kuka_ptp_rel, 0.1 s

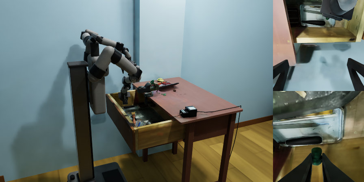R joints -52 -13 -97 -74 -107 -41 -22, 277 239 -100, 16 37 -91, -96 26 -6, 15. L joints -84 87 -81 -128 6 30 -71, 327 278 160, 0 0 -100, -100 -1 0, 89. Camera -359 -1634 722, 35 87 -34, 93 -37 0

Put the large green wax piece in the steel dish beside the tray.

R: PTP_REL {A1 3.85, A2 -1.87, A3 0.06, A4 4.66, A5 -4.12, A6 -0.03, A7 2.40}
R: GRIP(0.0)
